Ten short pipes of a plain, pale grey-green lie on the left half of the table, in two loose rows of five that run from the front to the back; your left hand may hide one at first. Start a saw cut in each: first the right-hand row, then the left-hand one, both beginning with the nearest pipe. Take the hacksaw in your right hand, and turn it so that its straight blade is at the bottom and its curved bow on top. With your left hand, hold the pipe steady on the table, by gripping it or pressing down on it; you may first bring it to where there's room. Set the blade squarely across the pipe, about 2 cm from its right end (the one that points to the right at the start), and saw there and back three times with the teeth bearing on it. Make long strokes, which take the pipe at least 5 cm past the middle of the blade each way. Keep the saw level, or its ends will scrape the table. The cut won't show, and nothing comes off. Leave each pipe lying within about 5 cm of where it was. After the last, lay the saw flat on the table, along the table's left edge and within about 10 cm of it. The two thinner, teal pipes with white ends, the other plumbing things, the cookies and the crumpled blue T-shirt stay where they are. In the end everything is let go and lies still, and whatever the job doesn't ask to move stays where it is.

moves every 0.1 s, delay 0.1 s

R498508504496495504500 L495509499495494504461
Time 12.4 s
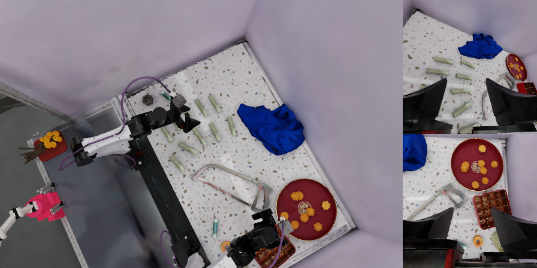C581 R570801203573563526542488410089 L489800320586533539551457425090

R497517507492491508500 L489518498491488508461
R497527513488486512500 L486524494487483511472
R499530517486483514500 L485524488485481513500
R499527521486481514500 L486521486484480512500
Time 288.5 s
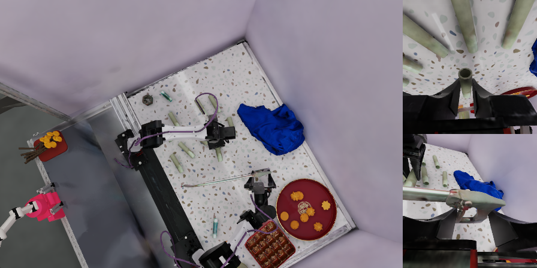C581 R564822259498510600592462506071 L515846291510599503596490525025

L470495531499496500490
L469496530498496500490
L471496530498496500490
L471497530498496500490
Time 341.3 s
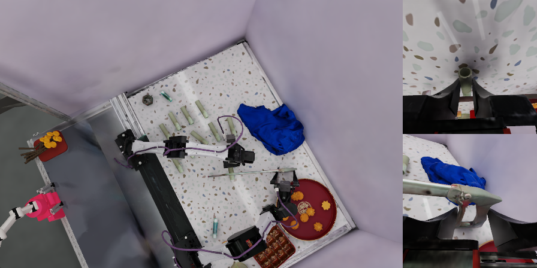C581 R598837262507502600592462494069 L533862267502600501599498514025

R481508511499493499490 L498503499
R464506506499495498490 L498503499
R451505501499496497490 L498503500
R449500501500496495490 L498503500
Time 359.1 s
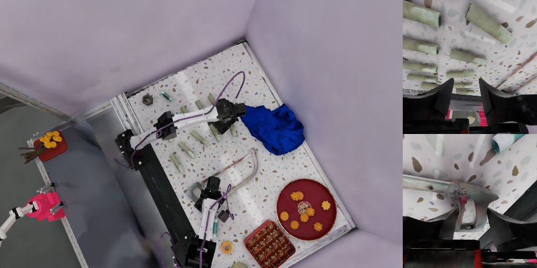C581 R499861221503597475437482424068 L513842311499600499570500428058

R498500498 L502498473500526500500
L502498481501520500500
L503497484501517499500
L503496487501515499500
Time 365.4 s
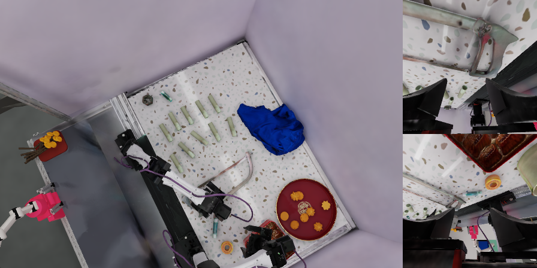C581 R545827183485599502483499401083 L498849230500600501435500424089

R541494488497504484500 L494503486500508502500
R541493489497504484500 L495503488500507502500
R541494490497504484500 L495502489500506501500
R540495489497505484500 L496501489500506501500
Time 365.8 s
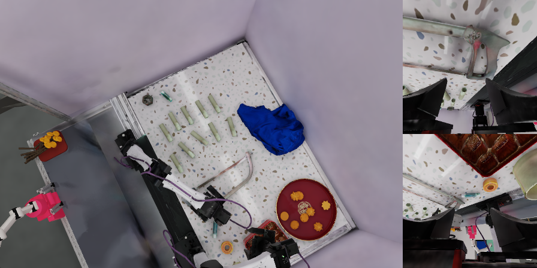C581 R548827181485599502485500401083 L498850227500600501431500428089

R540495489497506483500 L496501489500506501500
R539495490497506483500 L497501489499505500500
R538495491497506483500 L496501492500504501500
R536496492496506483500 L495501495500503501500
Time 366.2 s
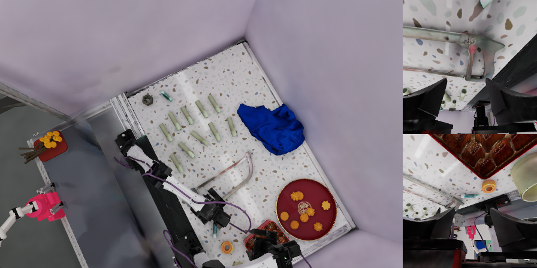C581 R550826180485599503485500401083 L498850224500600501429500430089

R535496493496507484500 L496500496500503501500
R534496493496507484500 L495500497500503501500
R534496493496507484500 L496500497500503501500
R531497493497506485500 L495501497
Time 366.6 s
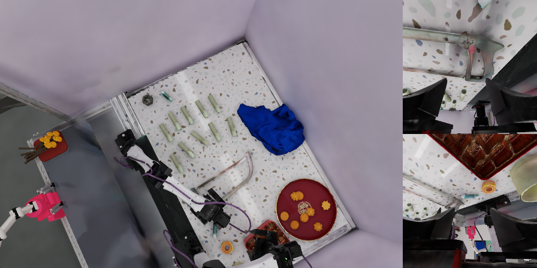C581 R551826180486599503485501401083 L498850224500600501429500430089

R527499494497505487500 L496500497
R521501497497504489500 L497500498
R516500499498502492500 L498501499
R511500501499501494500
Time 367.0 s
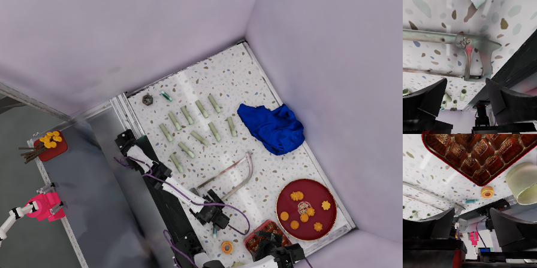C581 R556825178494600500480499402083 L497850223500600501427500432089

R505499501500500497500
R502499502
R499499502
R498498501
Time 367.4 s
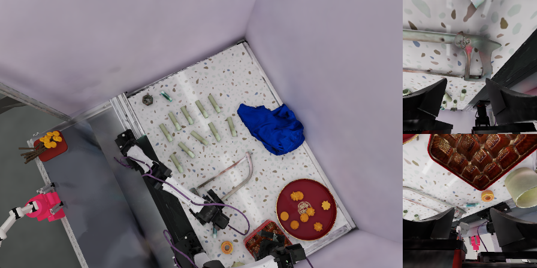C581 R559826178498600500479499402083 L497850223500600501427500432089

R498499501
R498499501
R498499501
R498499501
R498499500
R498499500
R498499500
R498499500
R498499501
R498500500
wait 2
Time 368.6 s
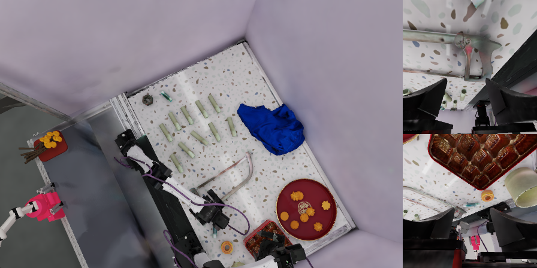C581 R559825178498600500479499402083 L497851223500600501427500432089

hold
L497502494499497499500
L495506487499494499500
L492510481499493499500
L489513477499493499500
L491513480499495499500
L494516485499496499500
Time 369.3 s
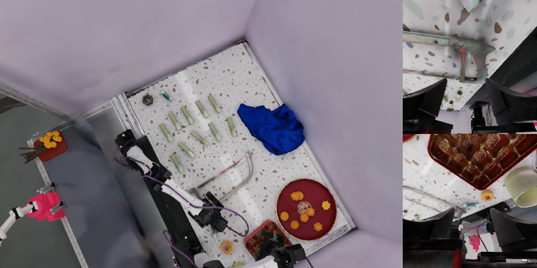C581 R559825178498600500479499402083 L495852219500600501429500429089

L497517492499497499500
L498518495
L498516496
L499513495499499499500
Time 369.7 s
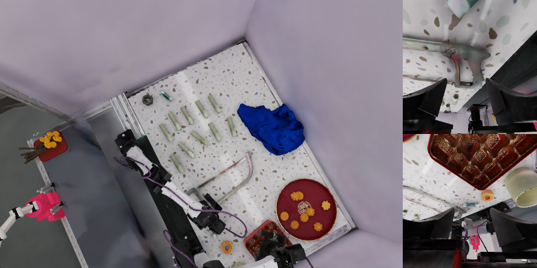C581 R559825178498600500479499402083 L494856217500600501430500429089

L499512496
L499509496
L497509497500499500500
L496509499
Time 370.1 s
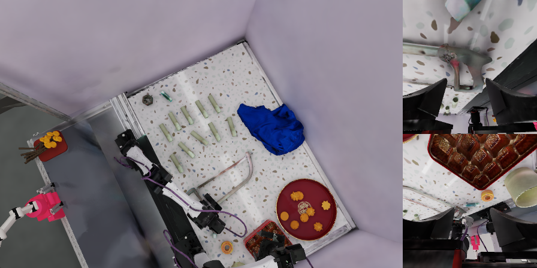C581 R559825178498600500479499402083 L494859217500600501430500428089

L496507499
L496507499
L498502497
L498501497
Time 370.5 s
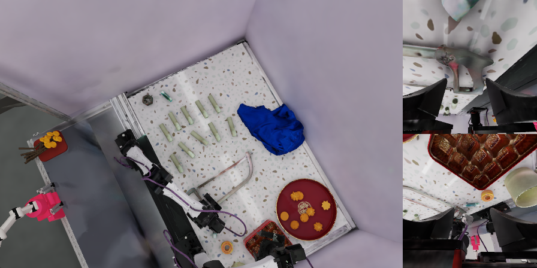C581 R559825178498600500479499402083 L493860218499600501430500428089

L498501497
L498501497
L498500497
L498499498
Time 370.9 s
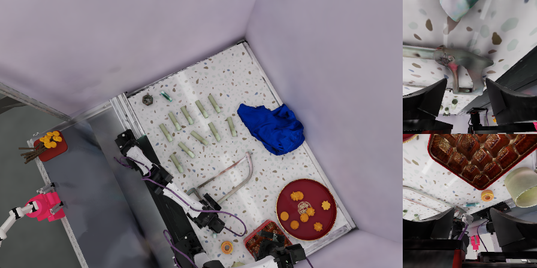C581 R559825178498600500479499402083 L493861217499600501430500428089

L500498498
L501497499
L502495499
L501495500
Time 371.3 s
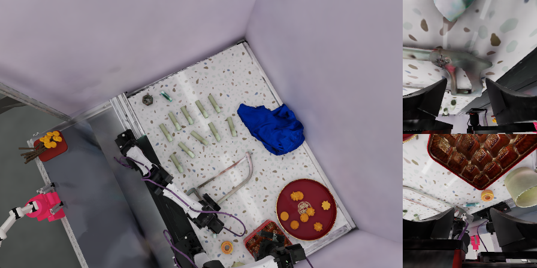C581 R559825178498600500479499402083 L492862217499600502431500428089

L501495500
L501495500
L501495500
L501495500
L501496499
L501496500
L501497500
hold
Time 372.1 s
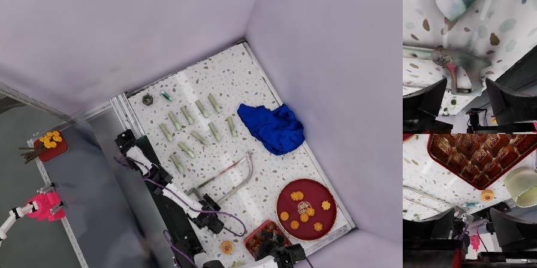C581 R559825178498600500479499402083 L493861217500600501431500428089

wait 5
L501504500
L502507499
L501509499
L501512499
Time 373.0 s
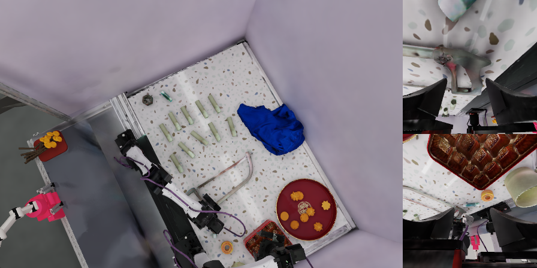C581 R559825178498600500479499402083 L493861217500600501431500428089

L500514500
L499516501
L499517501
L499516500
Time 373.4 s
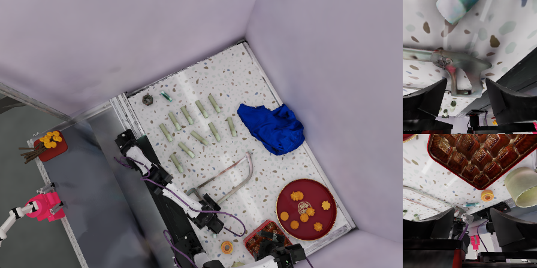C581 R559825178498600500479499402083 L493862217500600500431500428089

L500516500
L500500500
L500500500500500500500
hold
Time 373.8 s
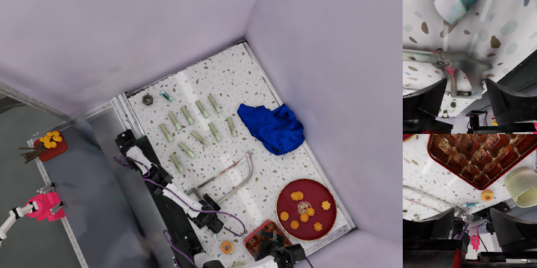C581 R559825178498600500479499402083 L493863217500600500431500428089

hold
L501502499500500500460
L500503500500500500460
L500503500500500500460
L500503500500500500460
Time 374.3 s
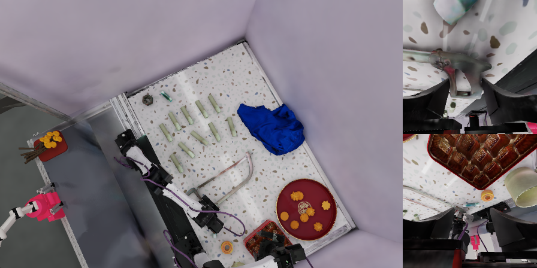C581 R559825178498600500479499402083 L493863216500600500431500428072

L500491505503500498460
L499479510505500497460
L500466512507500494490
L501452514508500491490
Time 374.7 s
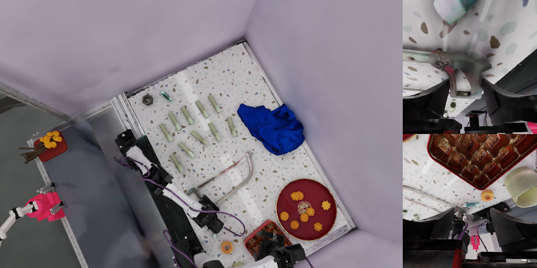C581 R559825178498600500479499402083 L493863217500600500431500428072

L503439515508500488490
L508428513506500485490
L512426512505500483490
L511429513505500483490
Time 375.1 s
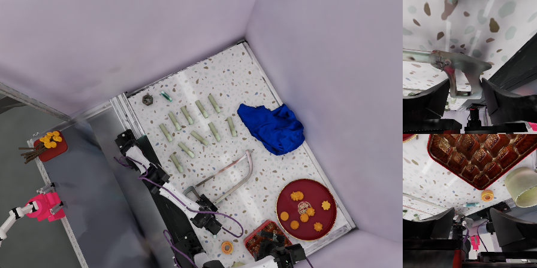C581 R559825178498600500479499402083 L491855219502600505430505429072

L508438519506500484490
L505445522507500485490
L504449527506501486490
L504452532506502487490
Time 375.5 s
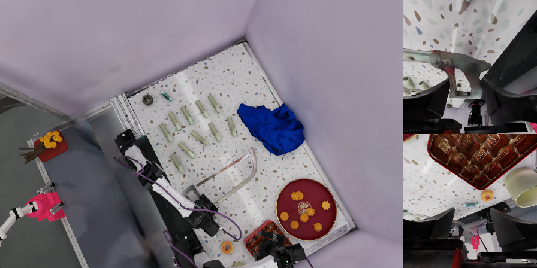C581 R559825178498600500479499402083 L492842221511599506431512429072

L503458540506503489490
L505464545506504489490
L506472551506504490490
L509478554507504489490
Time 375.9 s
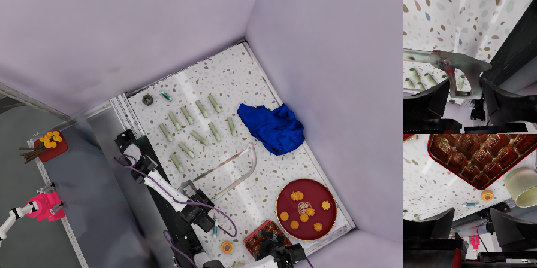C581 R559825178498600500479499402083 L488834228514599507429514431072

L512481553506504488490
L512483551506505488490
L512483549506505489490
L512483549506505489490
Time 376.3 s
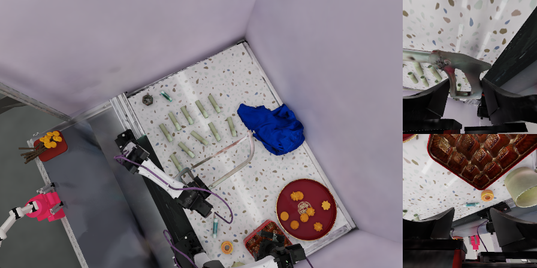C581 R559825178498600500479499402083 L485832242514599508428516432072

L512484550507505489490
L512485551507506489490
L512485552507506489490
L512485552508506489490
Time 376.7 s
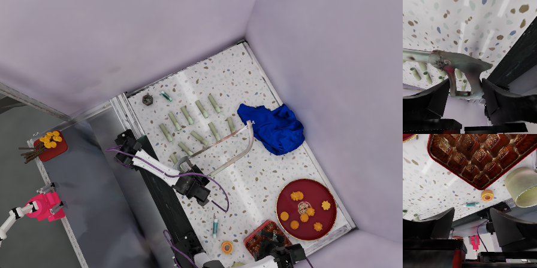C581 R559825178498600500479499402083 L483832255515598509427518434072

L513485551508506489490
L513485551508506489490
L514486551508506489490
L515486551508506489490
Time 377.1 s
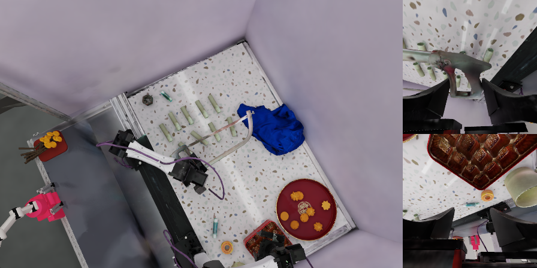C581 R559825178498600500479499402083 L481831269517598510425520437072

L515486551508506489490
L515486551508506490490
L515487550508506490490
L515487550507506491490
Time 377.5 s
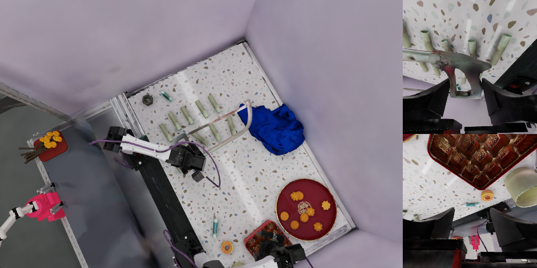C581 R559825178498600500479499402083 L480830283519597512424522439072

L515488549506506492490
L515488549505506492490
L515488548504505493490
L516489548504505493490
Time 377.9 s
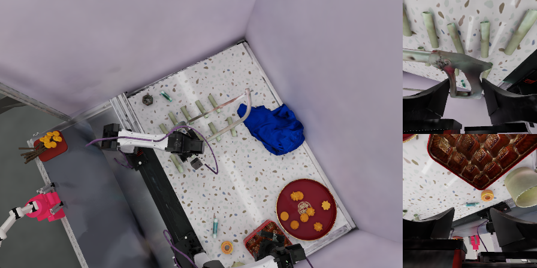C581 R559825178498600500479499402083 L479830297519597513424523439072

L516488548504505493490
L517488548504506493490
L517488549504506492490
L519488550505506492490
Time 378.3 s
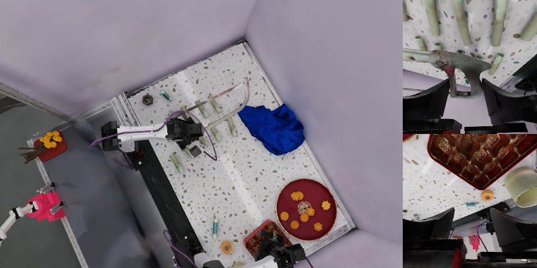C581 R559825178498600500479499402083 L477830310517598513424521439072

L521488551505506492490
L523487552505505493490
L525487553505505493490
L526486555505505493490
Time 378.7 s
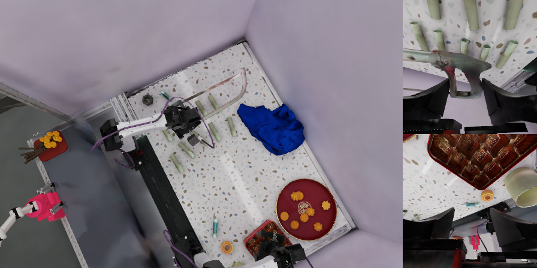C581 R559825178498600500479499402083 L474831323515598512423519439072

L524486555505505493490
L522485555506505493490
L521486555506505494490
L520486555506505494490
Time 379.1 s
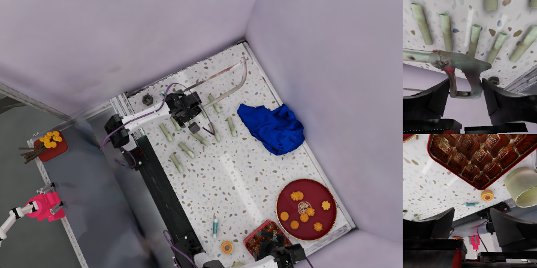C581 R559825178498600500479499402083 L475831336515598512423519439072

L520488557505505494490
L520490558505504494490
L518496556505504495490
L516500554505504495490
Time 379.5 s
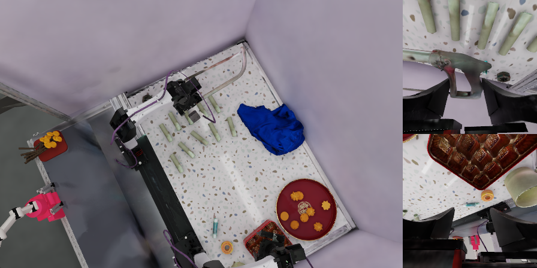C581 R559825178498600500479499402083 L475831350513598512423518438072

L514509549504504498490
L514514548503503499490
L516521543502502499490
L516525539502502500490
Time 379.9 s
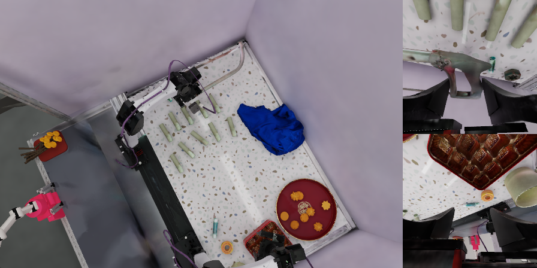C581 R559825178498600500479499402083 L474838360508599508423512438072

L514525534503502499490
L515523533504502498490
L516518532505502497490
L516516532506501496490
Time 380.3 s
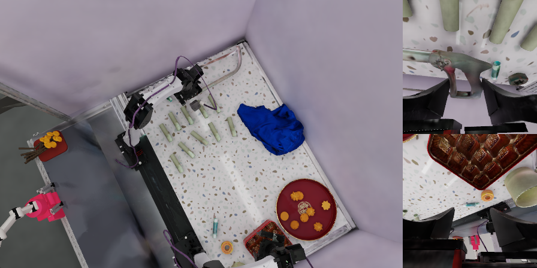C581 R559825178498600500479499402083 L473850364502600502422503437072

L514517526505501496490
L512515521504501496490
L511512517504501496490
L507512513502501498490
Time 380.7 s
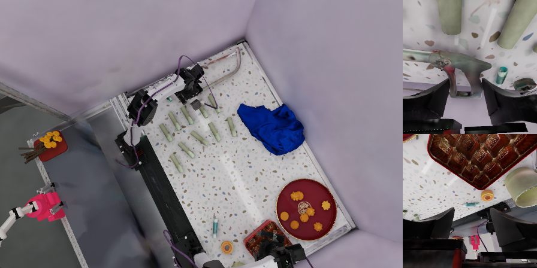C581 R559825178498600500479499402083 L473856366500600501422501437072

L504513510
L502514507500501500490
L501514506
L503510508500501499490
